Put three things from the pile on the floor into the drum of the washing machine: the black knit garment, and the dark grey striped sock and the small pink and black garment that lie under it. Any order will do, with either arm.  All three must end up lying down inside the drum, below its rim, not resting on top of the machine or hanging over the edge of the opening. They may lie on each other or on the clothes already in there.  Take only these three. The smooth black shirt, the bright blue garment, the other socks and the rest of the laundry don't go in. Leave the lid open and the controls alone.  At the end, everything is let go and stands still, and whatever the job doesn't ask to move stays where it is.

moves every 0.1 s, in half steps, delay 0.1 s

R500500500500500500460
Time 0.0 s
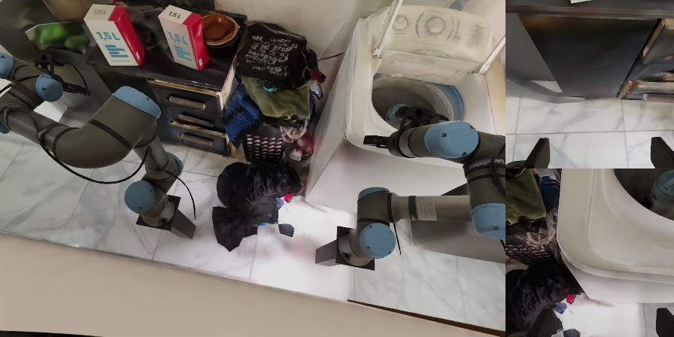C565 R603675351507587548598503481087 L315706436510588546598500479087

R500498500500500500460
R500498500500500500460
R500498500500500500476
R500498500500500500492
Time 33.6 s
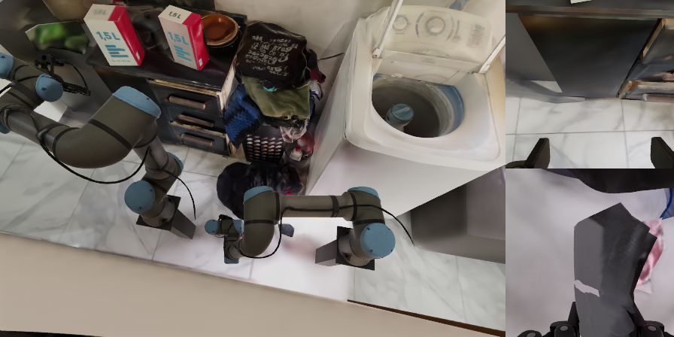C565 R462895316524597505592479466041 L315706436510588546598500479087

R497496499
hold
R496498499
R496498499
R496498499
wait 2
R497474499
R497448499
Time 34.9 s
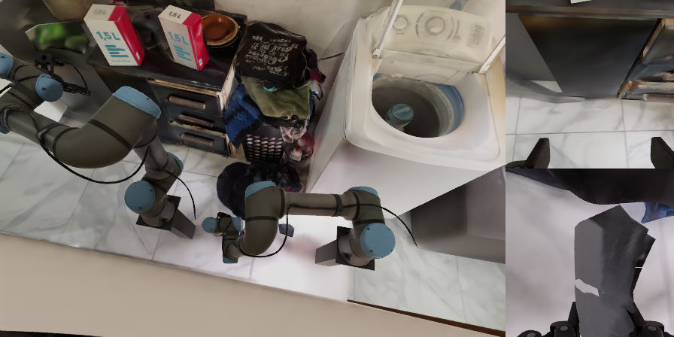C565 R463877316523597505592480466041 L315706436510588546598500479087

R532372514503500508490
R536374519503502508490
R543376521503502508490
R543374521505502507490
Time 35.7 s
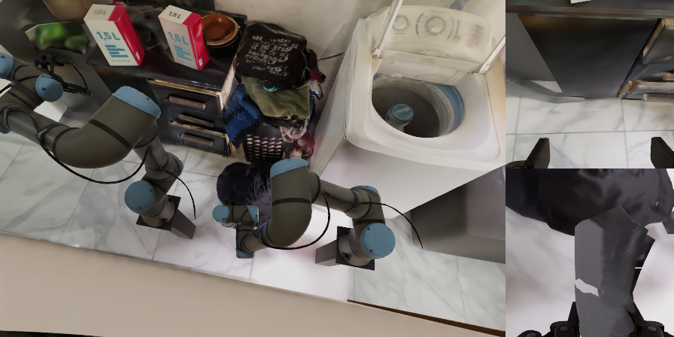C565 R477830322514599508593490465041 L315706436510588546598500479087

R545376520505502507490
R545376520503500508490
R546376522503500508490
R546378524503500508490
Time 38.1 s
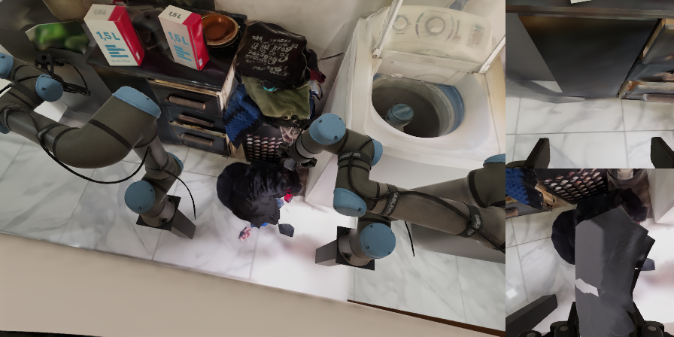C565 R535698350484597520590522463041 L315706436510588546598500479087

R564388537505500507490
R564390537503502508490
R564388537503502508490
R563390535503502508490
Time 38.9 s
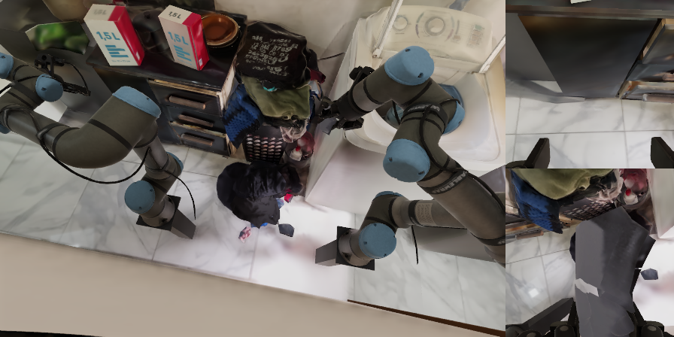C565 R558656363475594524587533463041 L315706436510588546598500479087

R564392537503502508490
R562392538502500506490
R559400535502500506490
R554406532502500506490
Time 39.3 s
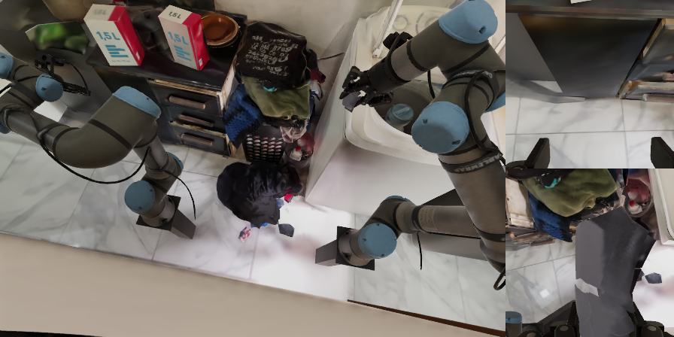C565 R570636370471592525585537463041 L315706436510588546598500479087

R546420529502502506490
R541430526501502504490
R523462517
R510486509
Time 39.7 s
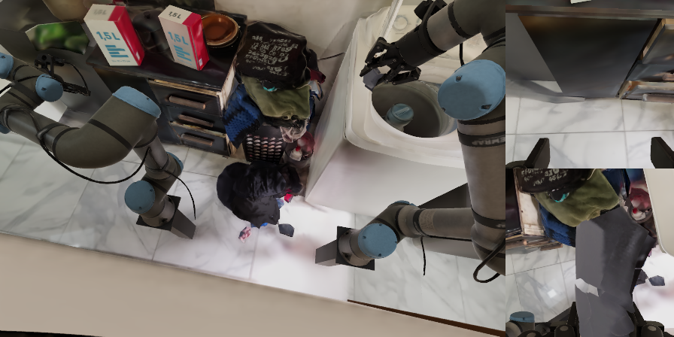C565 R577622374468591527584541463041 L315706436510588546598500479087

R499502503
R499502503
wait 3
R506504504
R519514517501498496490
R542528534501496489490
R564544550499494484490
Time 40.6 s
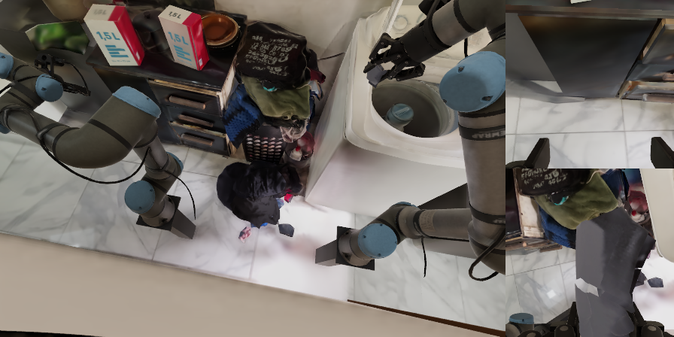C565 R580625377470592527585538464041 L315706436510588546598500479087

R589558560495494479490
R611568565492492477490
R632576564490490476490
R651580556488488477490
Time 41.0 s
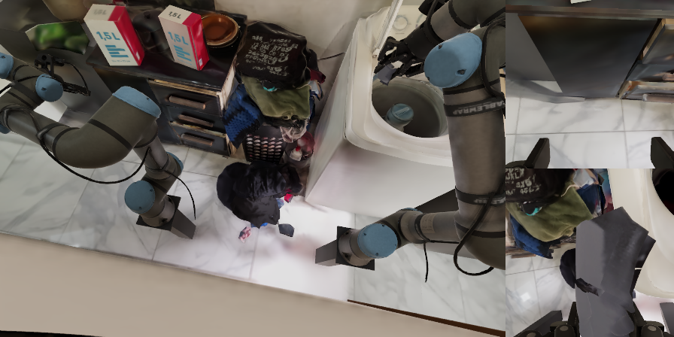C565 R599636388482596522591525468041 L315706436510588546598500479087

R666588544482486479490
R676592532480486484490
R681592516479484488490
R678586500480484490490
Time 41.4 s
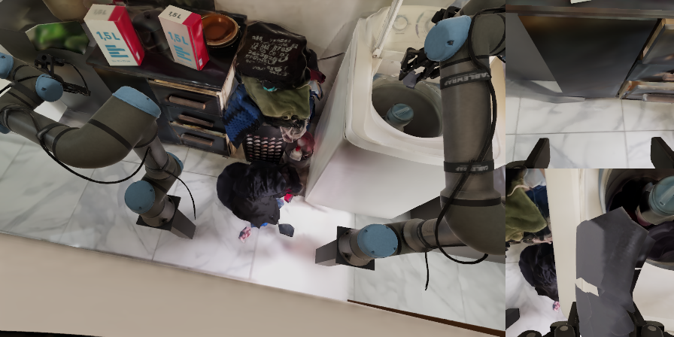C565 R630652395492599509596511474041 L315706436510588546598500479087

R670584483479484495490
R654576474478486499490
R636568465482488502490
R613556465484490503490
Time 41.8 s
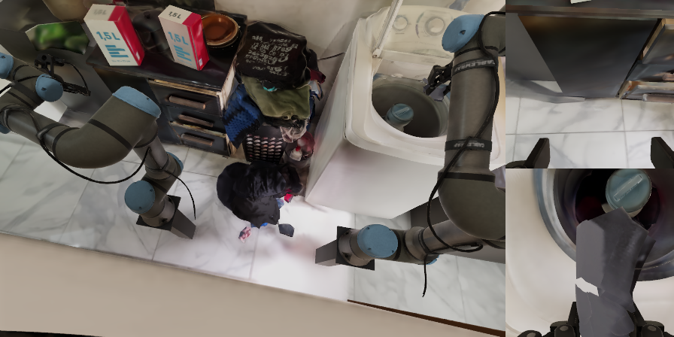C565 R659666391493600495598506483041 L315706436510588546598500479087

R584540469489494504490
R550526480492496503490
R522510490
R506504498
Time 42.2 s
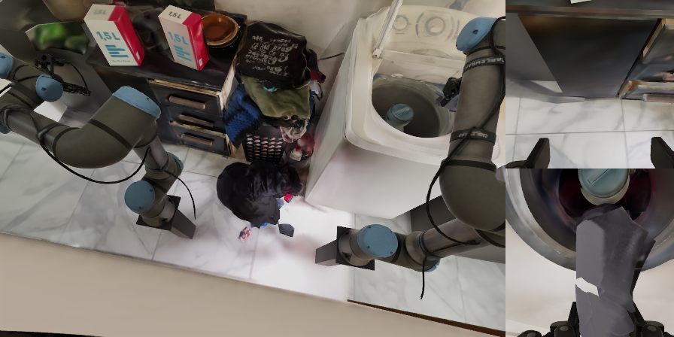C565 R671672387492599490599507486041 L315706436510588546598500479087

hold
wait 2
R505540513491504499490
R512642540470510493490
R512762559444516484490
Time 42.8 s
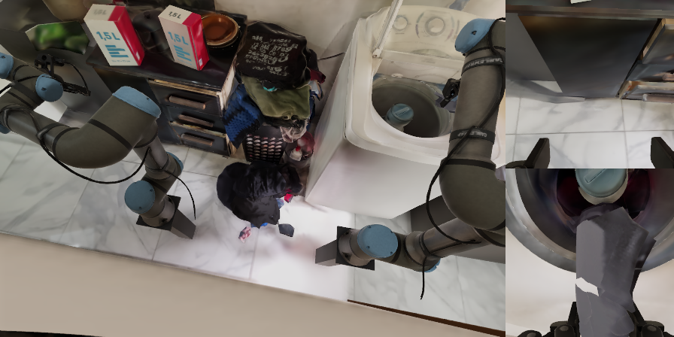C565 R672680389493598484598504483041 L315706436510588546598500479087

R506704542455512486490
R499722522454512482490
R496722501454510478490
R493730492452508477490
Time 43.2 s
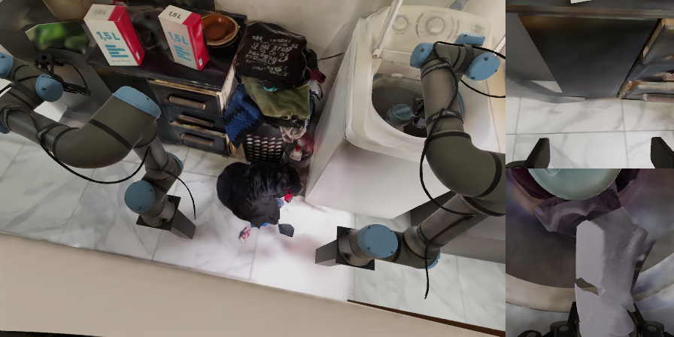C565 R672726395501588453596485476041 L315706436510588546598500479087

R497604492477502489490
R499526496
hold
hold
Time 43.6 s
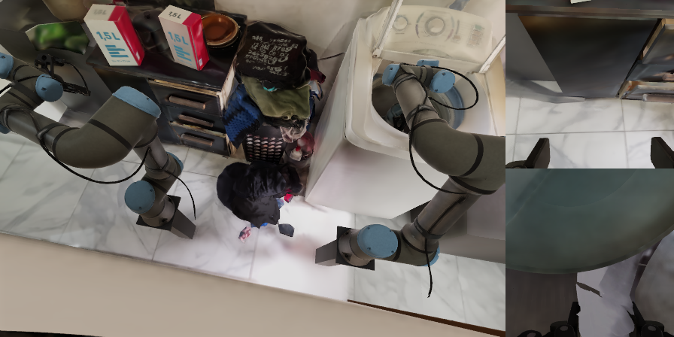C565 R672739394505583444595478477041 L315706436510588546598500479087

hold
R497506499504500501490
R496514499508500499490
R495520498511500501490
R495520498511500501490
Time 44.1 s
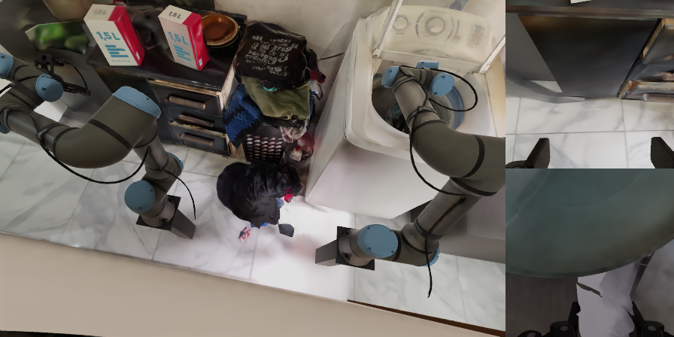C565 R672741394505585447595479476041 L315706436510588546598500479087

R493518498511500501490
R496516499511500501490
R496514499509500501490
R496510501
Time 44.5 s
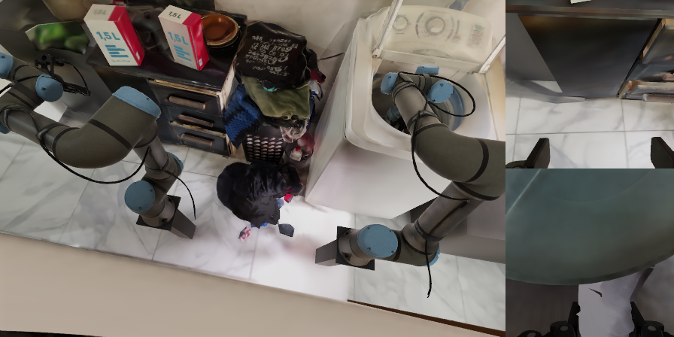C565 R671745393505588453595481475041 L315706436510588546598500479087

R496508501506500500490
R496510501506500500490
R496512499506500500490
R496510501506498500490
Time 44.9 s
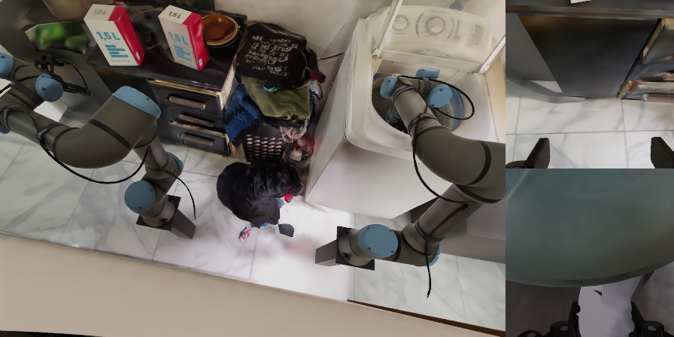C565 R670747393505589455595482474041 L315706436510588546598500479087

R496508501506498500490
R496506501
R496506501504500501490
R496506501
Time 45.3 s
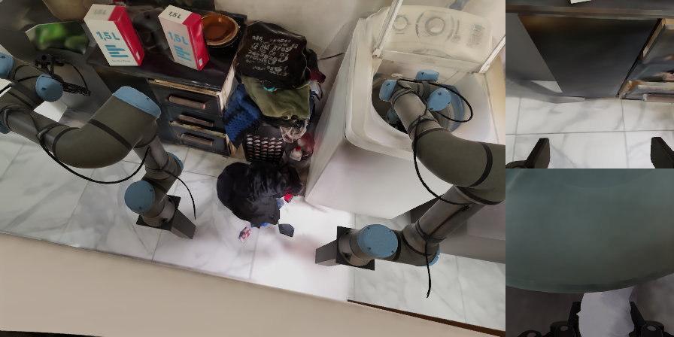C565 R670748393505591458595483474041 L315706436510588546598500479087

R496506501
R497504499503500501490
R496504499
R496504499504500501490
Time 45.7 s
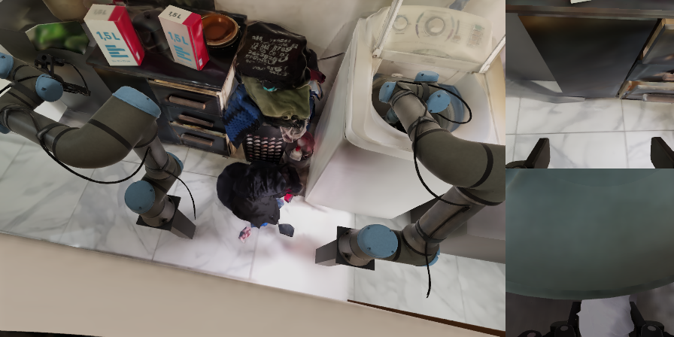C565 R670749393505591460595484474041 L315706436510588546598500479087

R498504501
R498504501
R498504501504500501490
R496506499
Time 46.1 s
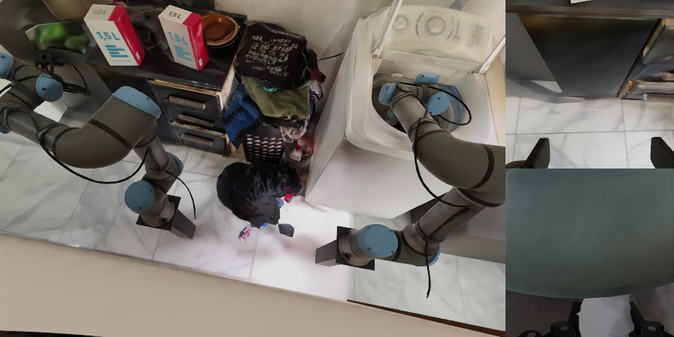C565 R670750393505592461595484473041 L315706436510588546598500479087

R496504499
R497504499
R498504501503500501490
R498504501
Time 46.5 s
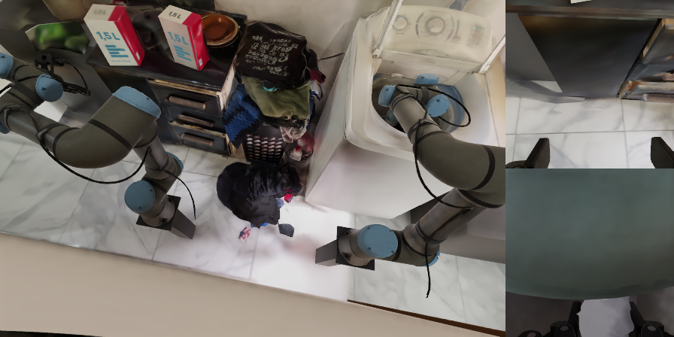C565 R670751392504593462595484473041 L315706436510588546598500479087

hold
hold
hold
hold
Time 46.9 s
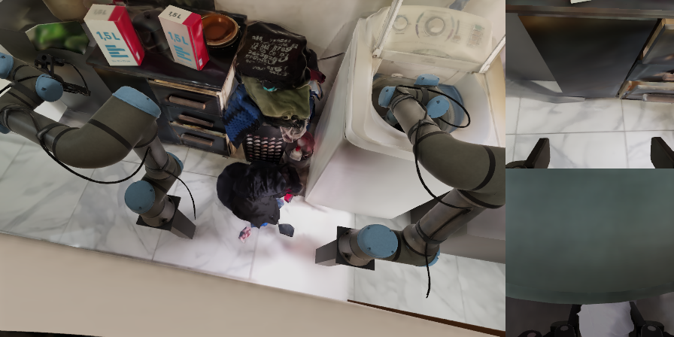C565 R670752392504593463595485473041 L315706436510588546598500479087

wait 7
R498498501502500499517
R498498501502500499517
R498498501500500500517
R498498501500498500511
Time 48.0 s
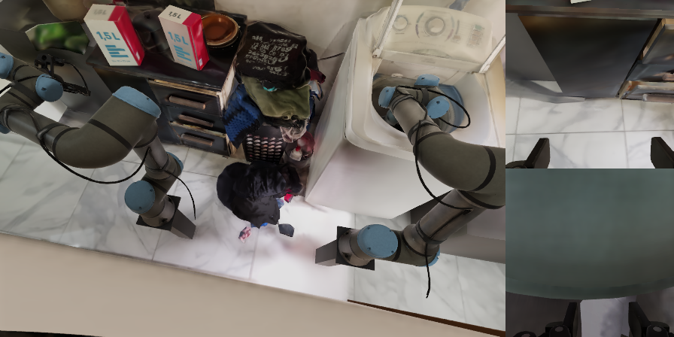C565 R669752392504593463595485473058 L315706436510588546598500479087

hold
hold
hold
hold
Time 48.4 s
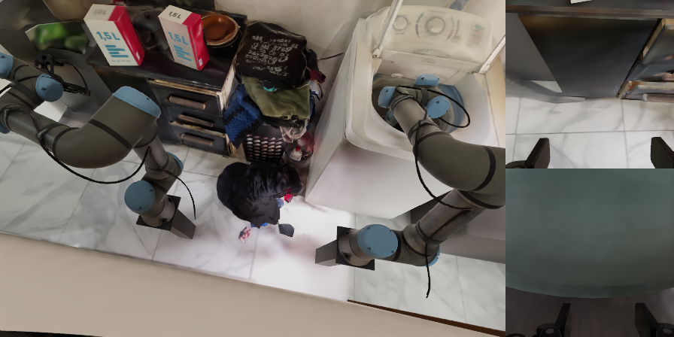C565 R669752393504593464595485473058 L315706436510588546598500479087

hold
hold
hold
R500476500
R500454500
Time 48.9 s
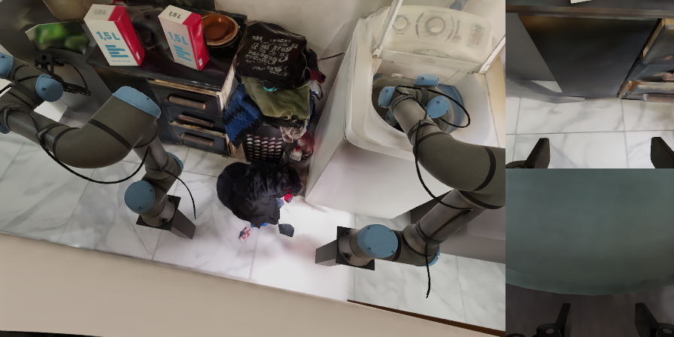C565 R669751392505593463595485474058 L315706436510588546598500479087

R501420502
R501406502
R501386502
R501378502
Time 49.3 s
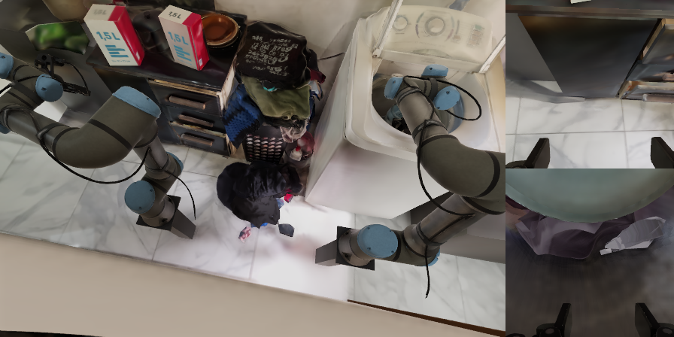C565 R669735392505593463595485474058 L315706436510588546598500479087

R501372502
R501372502
R496372501
R491374499
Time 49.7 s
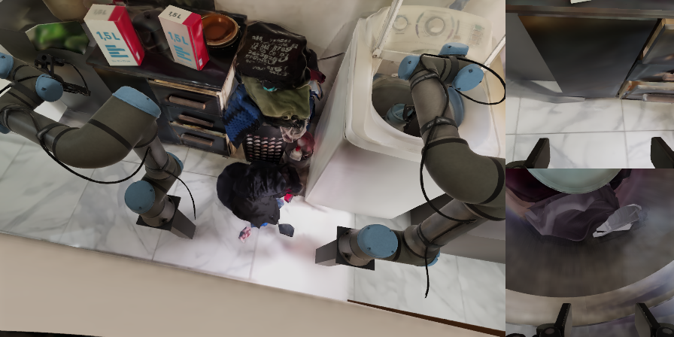C565 R669711392505593463595485474058 L315706436510588546598500479087

R472378497503502501522
R455382492508502504522
R433396489513504508521
R421404485518506511507
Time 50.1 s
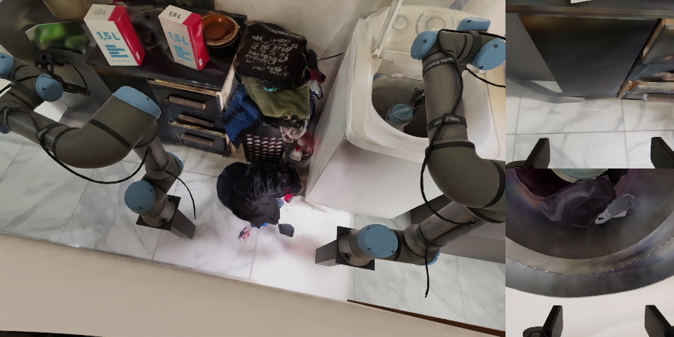C565 R662690391502594467595488472080 L315706436510588546598500479087

R407416483519508512500
R402418481521506512500
R400424482520506510500
R400424480520506510500
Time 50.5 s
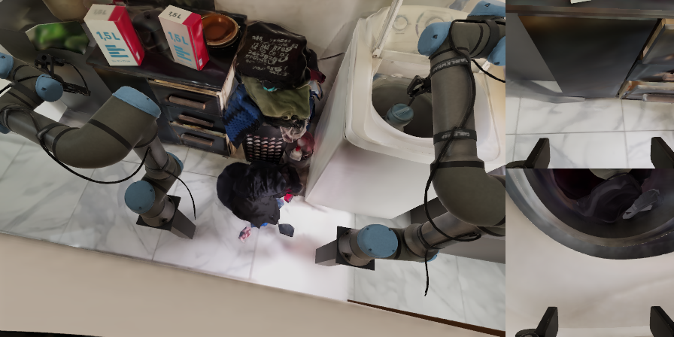C565 R644674387494598479594499467080 L315706436510588546598500479087

R400426482519506512500
R398424480519506512500
R399424482521506512500
R399422482521506512500
